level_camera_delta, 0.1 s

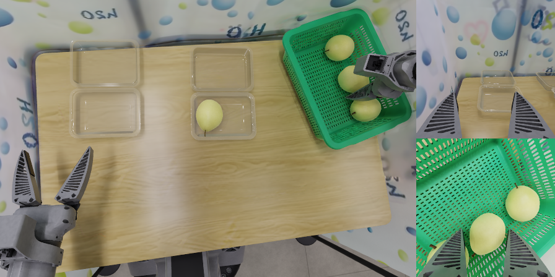R 501 654 254, 11 96 26, 21 -28 94, 93. L -265 555 29, -6 39 92, 100 0 7, 119. Base. Camera 712, 10 99 12, 100 -10 0

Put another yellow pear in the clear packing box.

R500503501500500500496 L500500500500500500499 B500500500
